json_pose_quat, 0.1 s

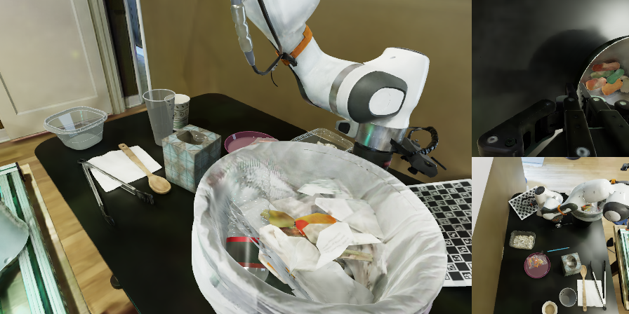R 633 -327 56, -15 -9 -99, -85 -50 17, 3. Camera 126 -487 498, 55 62 -56, 76 -64 5
{"arm": {"position": [0.633, -0.327, 0.056], "rotation": [0.074, 0.864, -0.497, -0.043], "gripper": 0.003}}

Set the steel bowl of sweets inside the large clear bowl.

{"arm": {"position": [0.635, -0.329, 0.069], "rotation": [0.072, 0.864, -0.497, -0.043], "gripper": 0.000}}
